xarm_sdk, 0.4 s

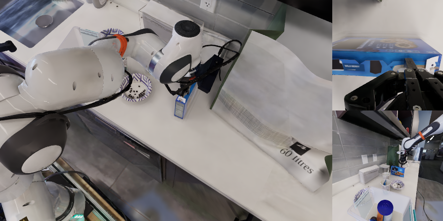R 602 -99 157, 8 -3 -100, -97 -25 -7, 0. Camera 167 -360 974, 35 29 -89, 65 -76 0
arm.set_servo_cartesian([602.0, -99.2, 156.8, -175.9, -2.7, -75.7])
arm.set_gripper_position(0)

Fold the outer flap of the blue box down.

arm.set_servo_cartesian([601.1, -100.6, 156.9, -175.9, -2.8, -75.8])
arm.set_gripper_position(3)
